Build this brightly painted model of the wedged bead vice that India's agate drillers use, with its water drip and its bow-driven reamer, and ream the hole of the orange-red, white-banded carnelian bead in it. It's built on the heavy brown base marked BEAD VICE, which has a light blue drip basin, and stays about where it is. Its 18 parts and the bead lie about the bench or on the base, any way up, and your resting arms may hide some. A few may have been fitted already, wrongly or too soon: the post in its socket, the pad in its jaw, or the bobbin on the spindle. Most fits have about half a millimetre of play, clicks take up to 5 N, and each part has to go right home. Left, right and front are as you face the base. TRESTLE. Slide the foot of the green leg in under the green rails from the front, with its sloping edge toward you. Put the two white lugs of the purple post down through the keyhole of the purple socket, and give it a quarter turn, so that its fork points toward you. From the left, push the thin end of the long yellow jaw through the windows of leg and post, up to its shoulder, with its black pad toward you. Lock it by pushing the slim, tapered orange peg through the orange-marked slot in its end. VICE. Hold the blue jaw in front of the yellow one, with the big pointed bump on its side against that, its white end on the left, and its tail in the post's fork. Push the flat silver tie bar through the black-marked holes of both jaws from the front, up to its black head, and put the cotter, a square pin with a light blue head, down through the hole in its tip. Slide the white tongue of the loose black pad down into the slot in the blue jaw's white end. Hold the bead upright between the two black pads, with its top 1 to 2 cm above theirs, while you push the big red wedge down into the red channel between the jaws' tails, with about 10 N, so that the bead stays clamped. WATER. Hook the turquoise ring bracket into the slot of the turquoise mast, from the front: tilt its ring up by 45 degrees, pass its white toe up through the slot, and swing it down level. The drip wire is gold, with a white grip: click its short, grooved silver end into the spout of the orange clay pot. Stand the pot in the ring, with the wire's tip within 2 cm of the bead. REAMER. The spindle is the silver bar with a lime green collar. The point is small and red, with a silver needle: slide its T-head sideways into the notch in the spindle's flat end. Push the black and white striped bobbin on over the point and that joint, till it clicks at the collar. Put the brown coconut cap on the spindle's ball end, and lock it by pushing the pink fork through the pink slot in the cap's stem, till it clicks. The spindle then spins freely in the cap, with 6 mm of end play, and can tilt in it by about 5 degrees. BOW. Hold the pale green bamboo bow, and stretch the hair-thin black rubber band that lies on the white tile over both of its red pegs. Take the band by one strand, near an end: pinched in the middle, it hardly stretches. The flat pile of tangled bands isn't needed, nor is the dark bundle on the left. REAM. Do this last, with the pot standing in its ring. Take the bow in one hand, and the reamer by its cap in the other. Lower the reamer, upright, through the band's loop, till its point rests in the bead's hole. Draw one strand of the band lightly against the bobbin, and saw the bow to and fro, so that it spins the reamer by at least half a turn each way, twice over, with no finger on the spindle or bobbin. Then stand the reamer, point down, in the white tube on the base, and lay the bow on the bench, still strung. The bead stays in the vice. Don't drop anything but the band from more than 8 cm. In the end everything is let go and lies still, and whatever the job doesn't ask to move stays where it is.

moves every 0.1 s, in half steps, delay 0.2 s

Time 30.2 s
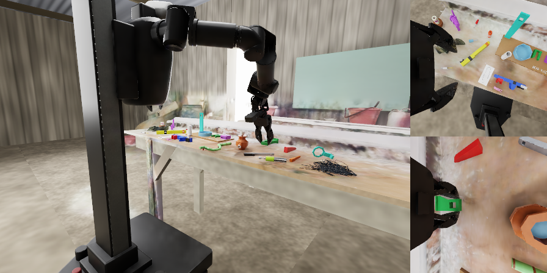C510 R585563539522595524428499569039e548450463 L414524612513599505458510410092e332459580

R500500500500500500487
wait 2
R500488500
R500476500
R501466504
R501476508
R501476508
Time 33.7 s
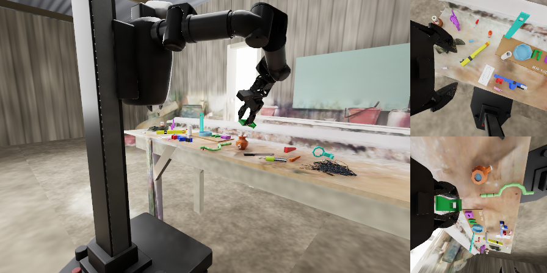C510 R550532536471577557451437560040e545444435 L414524612513599505458510410092e332459580

R369462614530506543490e504538530
R345446627535510557490e500550535
R339434628537518566490e494564536
R351426619534526575490e488576533
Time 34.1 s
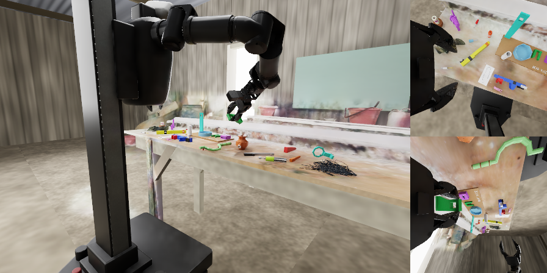C510 R530524556457556571471417548040e545450439 L414524612513599505458510410092e332459580

R374428601530534582490e477586529
R412442584520542586490e467592520
R442470562510546584490e457594510
R469500540500548577490e449592501
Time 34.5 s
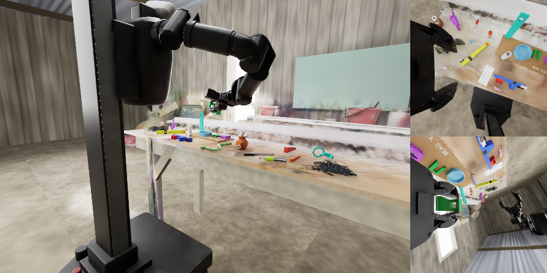C510 R505508581459511590530408525040e542465446 L414524612513599505458510410092e332459580

R483528517493546571490e444584494
R490546502489542561490e445570488
R490552490487534549490e449556487
R489546486486524535490e459540487
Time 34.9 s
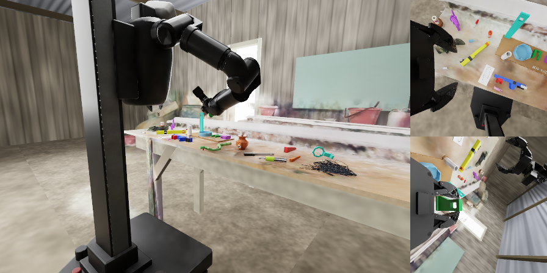C510 R501509589492497600579438504040e533482446 L414524612513599505458510410092e332459580

R492528489492514520490e476524490
R495510495498506509490e489510496
hold
hold
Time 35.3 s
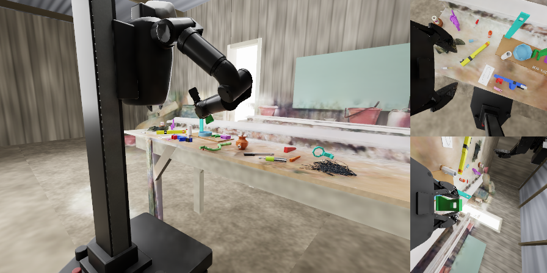C510 R499517587508504600590457495040e526489444 L414524612513599505458510410092e332459580

hold
hold
L529504491497498484460
L559508481494496471460
L542506484496496478460
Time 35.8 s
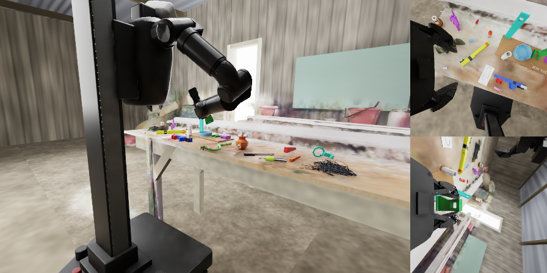C510 R499517587508505600590457495040e526490444 L415524612515599505459511410090e332460580

L544504484496496478469
L561506480496496470483
L543506482496498478491
L543506482494496479500
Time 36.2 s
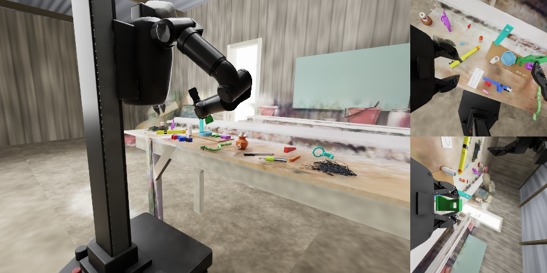C510 R499517587508505600590457495040e525490444 L425525610532595503463515408044e333470574

L562506482496494470500
L542508484496496478500
L541506482494496479500
L560506483496496470500
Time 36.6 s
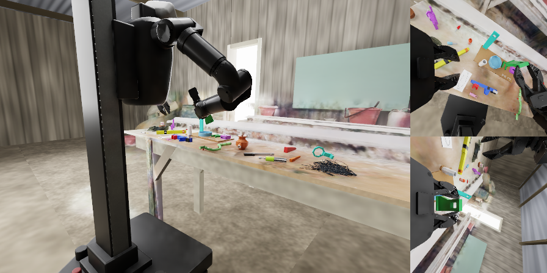C510 R499517587508505600590457494040e525490444 L436526606548588502469519407038e335482566

L541508482494498479500
L540508484494496479500
L558506485496494470500
L539510482494496479500
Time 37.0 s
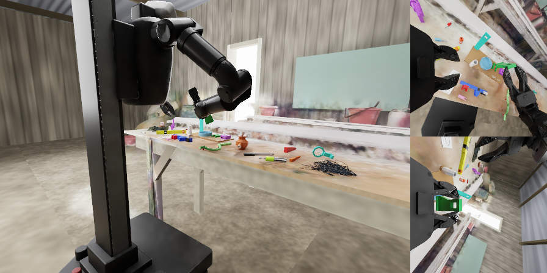C510 R499517587508505600590457494040e525490444 L445527603562578501474522406038e338490557

L539510482494496479500
L558506483494494471500
L539510482494496481500
L541512482494496481500
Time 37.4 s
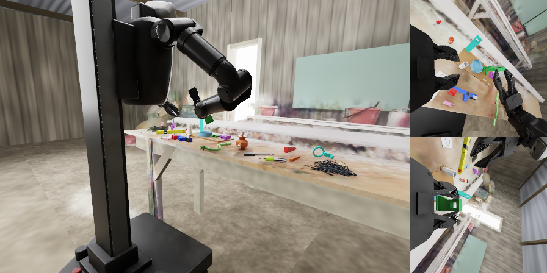C510 R499517587508505600590457494040e525490444 L456527600576565501481524405038e342497548

L559508481494496471500
L541512478492498479500
L539512482494496481500
L558508481496494470500
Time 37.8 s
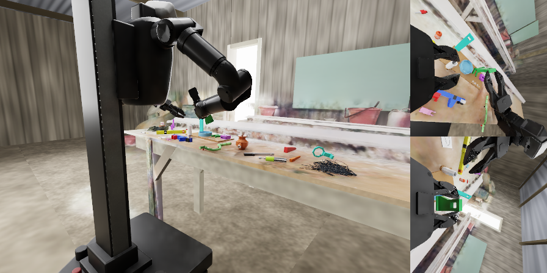C510 R499517587508505600590457494040e525490444 L466529597586552501487524404038e347502539

L541514478494496481500
L541514480492496481500
L559506481494496471500
L541512482494498481500
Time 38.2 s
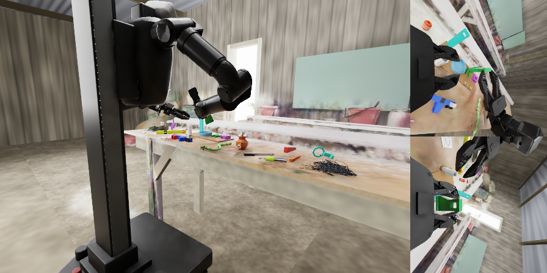C510 R499517587508505600590457494040e525490444 L475530594593537503494523403038e351505532

L540512484494498481500e516506501
L550502487497496474500e521508506
L543514480496498480500
L538510487496498489500
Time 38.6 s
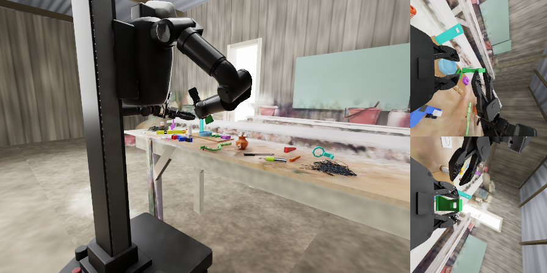C510 R499517587508505600590457494040e525490444 L484530592598520505501521402038e357508530

L535506493497498493500e514504522
L532500496499500492500e507502529
L523504494
L520504496500500498500
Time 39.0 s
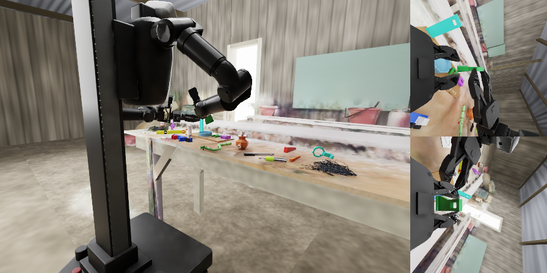C510 R499517587508505600590457494040e525490444 L492531590599511507505519402038e361509531

L518500497499500496500
L515500495e500498520
L514502497e497496525
L513502495502502498500
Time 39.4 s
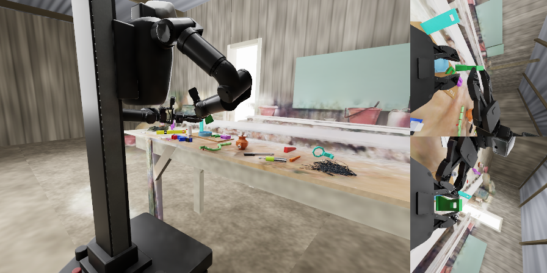C510 R499517587508505600590457494040e525490444 L495532589599509507505518402038e363510534

L513502495
L510502498
L506500497
Le494498509
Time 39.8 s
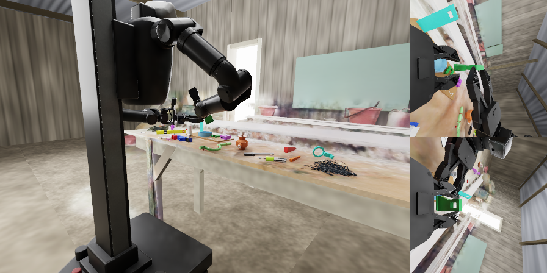C510 R499517587508505600590457494040e525490444 L497532589599508506504519402038e363510537

Le494498509
hold
hold
hold
